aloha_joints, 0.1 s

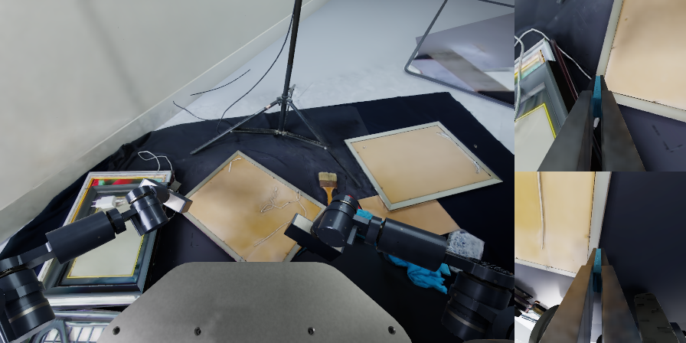R joints 130 -88 16 65 48 -70 -93, 420 -147 86, -4 22 -98, -48 -86 -17, 0. L joints -109 -84 144 -65 6 52 -30, 631 293 93, 50 -2 -87, -42 -88 -22, 0. Torso joints 18. Base. Camera 152 -1 903, 59 -1 -81, 0 -100 1
[-1.899, -1.464, 2.522, -1.127, 0.106, 0.910, -0.529, 0.00, 2.269, -1.539, 0.279, 1.134, 0.839, -1.218, -1.625, 0.00, 0.018, 0.000, 0.000, 0.000]

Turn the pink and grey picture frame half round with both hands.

[-1.899, -1.464, 2.524, -1.064, 0.134, 0.839, -0.523, 0.00, 2.256, -1.549, 0.287, 1.095, 0.860, -1.196, -1.624, 0.00, 0.018, 0.000, 0.000, 0.001]
